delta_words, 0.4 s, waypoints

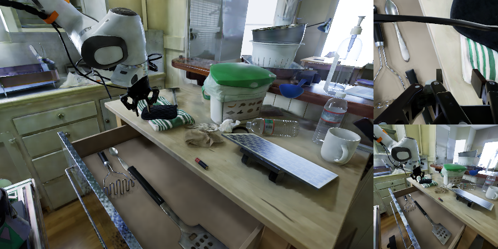R -160 299 672, -1 95 32, 90 -13 41, 43. Camera 389, 1 46 89, 100 -2 0

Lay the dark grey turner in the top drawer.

R right 33 up 3 away 174 tipaway 1 cw 12 tipleft 2 close 1
